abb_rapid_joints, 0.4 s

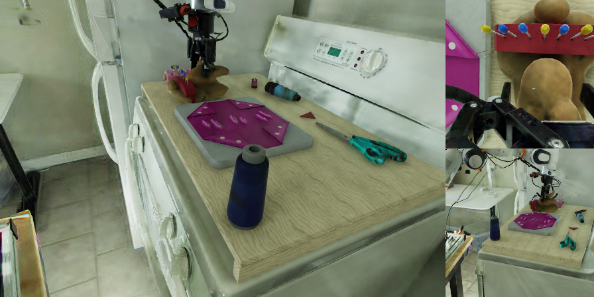R joints 12 34 19 -72 -14 96 39, 620 278 127, -11 -13 -99, 14 98 -14, 80. Camera 217 -372 348, 52 67 -53, 81 -59 5
MoveAbsJ [12.5,34.0,18.6,-72.4,-13.7,95.6,38.6], vmax, fine, tool0;
g_MoveTo 80.1;

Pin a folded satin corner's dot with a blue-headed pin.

MoveAbsJ [13.2,33.5,18.6,-66.7,-13.5,89.6,37.9], vmax, fine, tool0;
g_MoveTo 79.8;
